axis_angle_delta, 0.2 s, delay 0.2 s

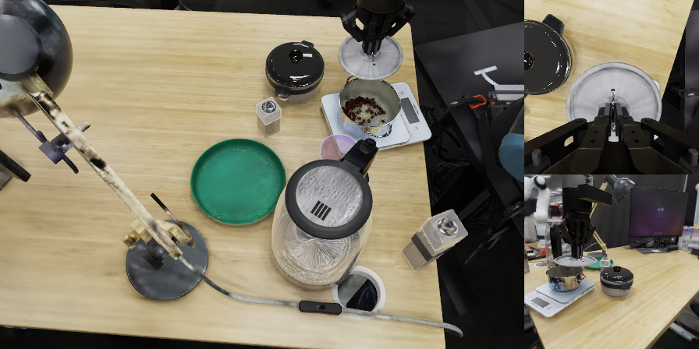R 352 -79 162, -7 0 -100, -97 -22 6, 4. Camera 509 521 789, 4 -45 -89, -100 -7 -1

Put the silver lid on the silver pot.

position: -1.4 6.9 -3.4; rotation: -0.33 0.94 -0.06 4.5; gripper: 0.0
